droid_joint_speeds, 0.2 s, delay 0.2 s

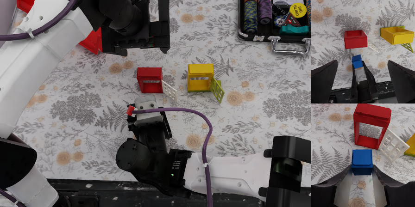R joints 76 110 54 24 61 25, 243 71 69, 95 17 -25, 20 -98 8, 32. L joints -33 107 112 -70 -5 -31, 342 72 210, 40 -17 -90, -5 -99 16, 90. Camera 7 -2 705, 37 8 -92, 2 -100 -8

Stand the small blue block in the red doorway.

[-0.04, 0.15, 0.03, 0.16, 0.02, -0.02, 0.69, 0.00, 0.00, 0.00, 0.00, 0.00, 0.00, 0.00]
